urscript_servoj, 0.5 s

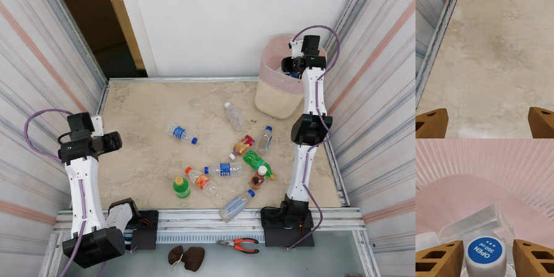R joints -8 144 154 -53 -7 -14, 635 -374 230, 74 2 -67, 11 -99 10, 38. L joints 18 56 62 -63 1 -1, 230 377 238, 54 17 -83, 30 -95 0, 63. Camera -166 0 962, 49 0 -87, -1 -100 -1
servoj([-0.1381, 2.5060, 2.6830, -0.9191, -0.1267, -0.2513]) # right
rq_move(152) # right
servoj([0.3167, 0.9714, 1.0863, -1.0921, 0.0108, -0.0107]) # left
rq_move(82) # left

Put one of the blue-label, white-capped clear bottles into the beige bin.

servoj([-0.1319, 2.4963, 2.6325, -0.8838, -0.0847, -0.2276]) # right
rq_move(113) # right
rq_move(79) # left
